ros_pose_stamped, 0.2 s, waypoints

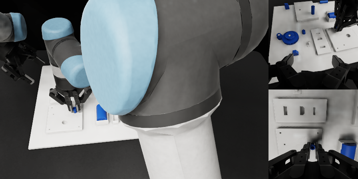R 475 155 42, 0 0 -100, 7 -100 0, 11. L 598 287 85, -13 -69 -71, -98 19 0, 85. Camera -119 4 697, 71 -5 -70, -6 -100 1
right_pose: {position: {x: 0.4753, y: 0.1554, z: 0.0425}, orientation: {x: 0.999, y: 0.037, z: 0.001, w: 0.002}}
right_gripper: {position: 0.0113}
left_pose: {position: {x: 0.5985, y: 0.2870, z: 0.0852}, orientation: {x: 0.589, y: -0.711, z: 0.243, w: 0.295}}
left_gripper: {position: 0.0846}

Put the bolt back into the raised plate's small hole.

right_pose: {position: {x: 0.4767, y: 0.1558, z: 0.0471}, orientation: {x: 0.999, y: 0.037, z: 0.001, w: 0.002}}
right_gripper: {position: 0.0000}
left_pose: {position: {x: 0.5982, y: 0.2871, z: 0.0849}, orientation: {x: 0.589, y: -0.712, z: 0.244, w: 0.295}}
left_gripper: {position: 0.0847}
